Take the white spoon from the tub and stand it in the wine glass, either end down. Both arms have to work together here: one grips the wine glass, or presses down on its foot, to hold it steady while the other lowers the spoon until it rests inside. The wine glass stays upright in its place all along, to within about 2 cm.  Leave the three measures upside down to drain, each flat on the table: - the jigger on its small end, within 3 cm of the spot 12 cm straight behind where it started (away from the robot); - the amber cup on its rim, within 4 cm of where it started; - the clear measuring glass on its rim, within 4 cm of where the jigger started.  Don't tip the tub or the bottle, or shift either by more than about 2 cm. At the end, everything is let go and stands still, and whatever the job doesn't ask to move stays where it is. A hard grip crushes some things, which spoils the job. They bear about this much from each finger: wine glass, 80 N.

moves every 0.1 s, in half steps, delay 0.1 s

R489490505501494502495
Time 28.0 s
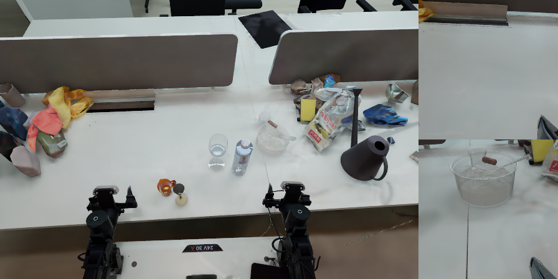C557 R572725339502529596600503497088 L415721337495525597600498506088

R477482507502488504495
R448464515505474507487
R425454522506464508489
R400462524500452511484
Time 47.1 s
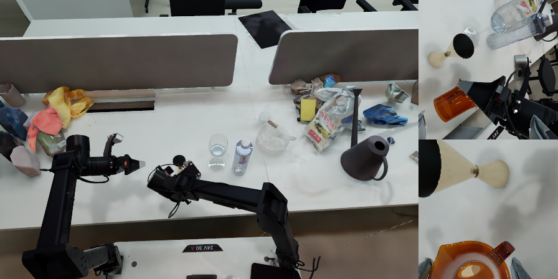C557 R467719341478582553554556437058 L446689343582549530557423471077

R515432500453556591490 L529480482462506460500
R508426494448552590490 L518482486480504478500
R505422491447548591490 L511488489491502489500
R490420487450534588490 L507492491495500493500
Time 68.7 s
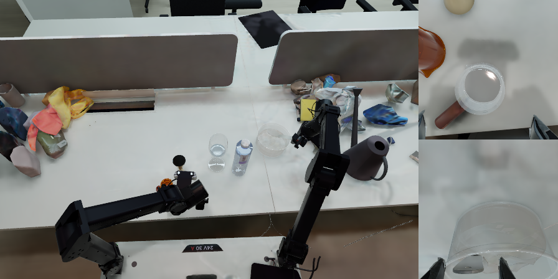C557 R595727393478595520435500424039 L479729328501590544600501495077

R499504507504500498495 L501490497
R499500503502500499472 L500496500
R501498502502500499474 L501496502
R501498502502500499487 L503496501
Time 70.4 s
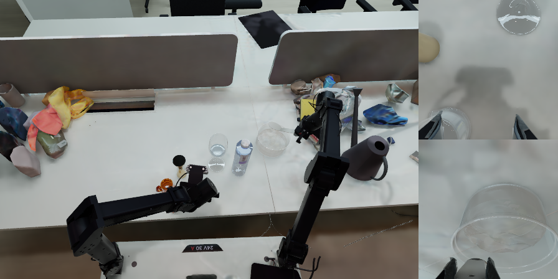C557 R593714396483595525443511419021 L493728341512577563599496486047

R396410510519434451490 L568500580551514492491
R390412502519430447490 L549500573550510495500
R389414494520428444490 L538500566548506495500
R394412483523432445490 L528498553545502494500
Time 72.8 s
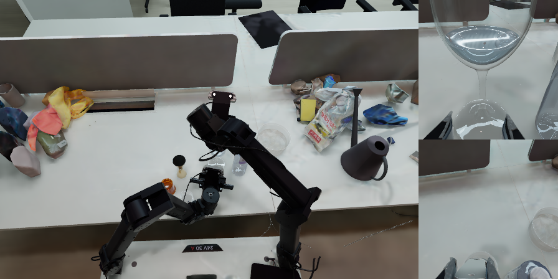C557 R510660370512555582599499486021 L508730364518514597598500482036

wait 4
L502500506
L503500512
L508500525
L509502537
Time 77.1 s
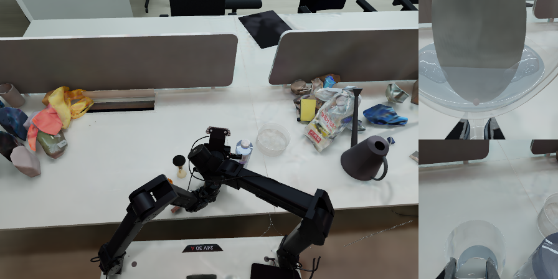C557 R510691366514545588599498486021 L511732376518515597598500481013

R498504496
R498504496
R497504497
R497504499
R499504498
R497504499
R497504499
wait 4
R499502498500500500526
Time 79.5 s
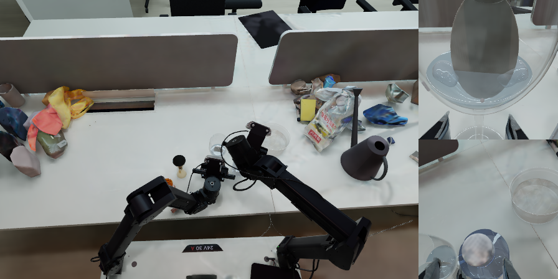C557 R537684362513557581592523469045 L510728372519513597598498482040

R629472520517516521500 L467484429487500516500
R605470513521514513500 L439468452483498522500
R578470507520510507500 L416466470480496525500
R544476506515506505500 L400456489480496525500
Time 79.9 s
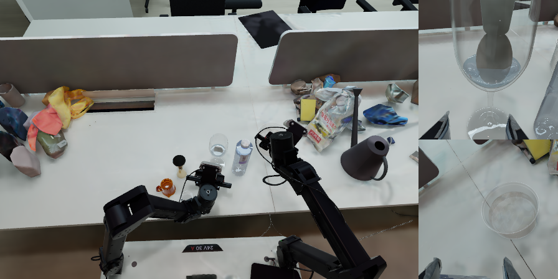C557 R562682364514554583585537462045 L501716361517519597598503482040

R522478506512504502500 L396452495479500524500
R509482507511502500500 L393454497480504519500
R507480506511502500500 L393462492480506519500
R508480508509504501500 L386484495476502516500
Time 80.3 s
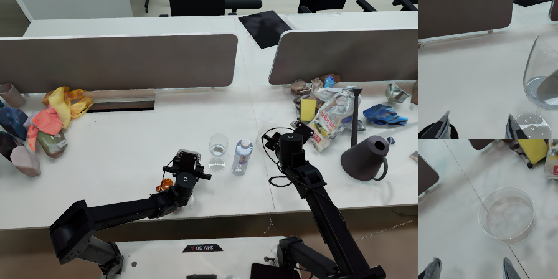C557 R564682364514553584584538462045 L482702361515526595598507483040

R508480508508504499500 L381500499476498514500
R508482508508504499500 L397522501477494512500
R507480506508504499500 L416528502480494508500
R507482506508504499500 L458534498484498509500
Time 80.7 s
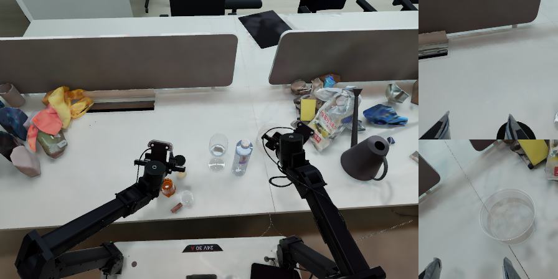C557 R564681364514552584584539463045 L460696363509534594599507488040

R506488504506504500500 L487530495490502506500
R503494501 L502528495490504506500
L502524495492502506500
L502522495492502506500
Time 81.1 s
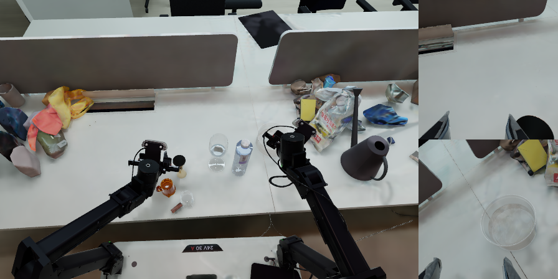C557 R565679365515549586584540462045 L457697363508537593599507488040

L501522497493502505500
L499518498493502505500
L502512499
L502508499
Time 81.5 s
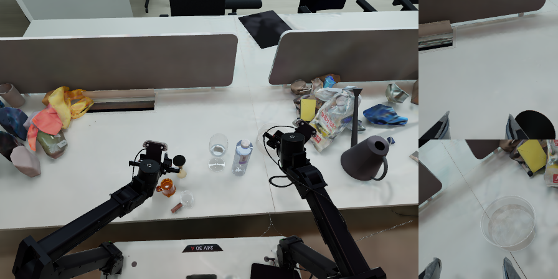C557 R565679365515549586584540462045 L457699362508539592599509487040

hold
hold
hold
hold
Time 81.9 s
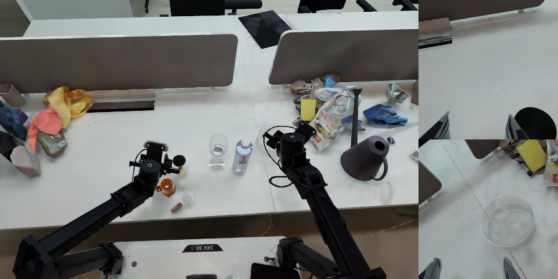C557 R565679365516549586584540462046 L457700362508540591599510487040

hold
hold
hold
hold
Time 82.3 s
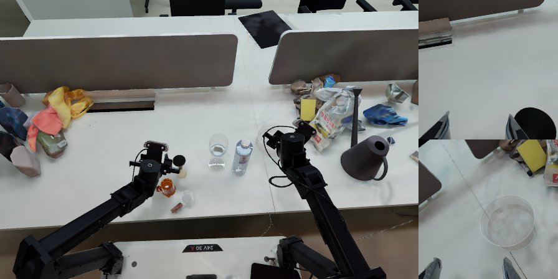C557 R565679365516549586584540462046 L457700362508540591599510487040

hold
hold
hold
hold
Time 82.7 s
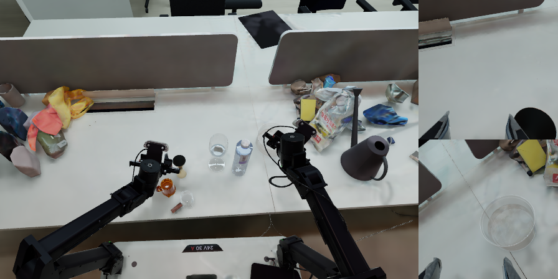C557 R565679365516549586584540462046 L457700362508540591599510487040

hold
hold
hold
hold
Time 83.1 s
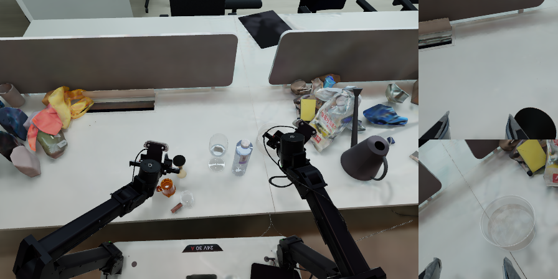C557 R565679365516549586584540462046 L457700362508540591599510487040

done
